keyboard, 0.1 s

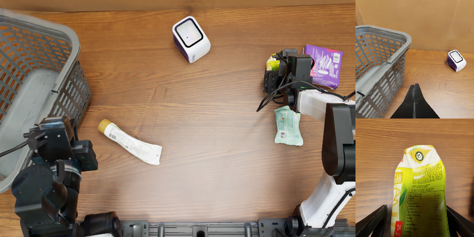R 298 880 455, -1 77 64, 100 -1 2, 66. L -226 564 187, -10 31 94, 99 0 11, 0. Camera 907, -3 94 34, 100 3 0

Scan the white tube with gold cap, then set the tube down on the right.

R> a1 r9 s7 k1
